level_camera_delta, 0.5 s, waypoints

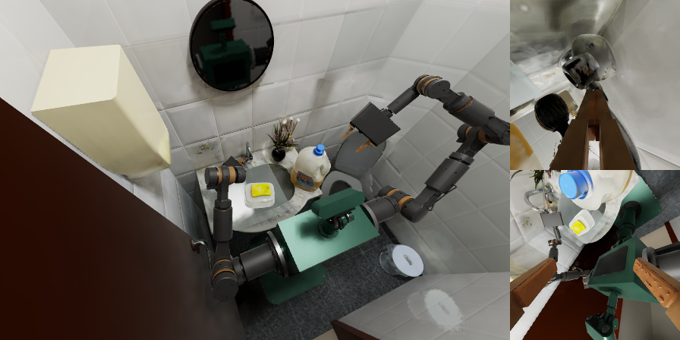R 395 596 487, -53 82 -21, 77 36 -53, 72. L -84 1000 675, 37 33 87, -67 -54 50, 0. Camera 1071, 0 86 51, 100 0 0

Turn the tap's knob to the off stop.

R500500500500500500500 L506513493500501500500
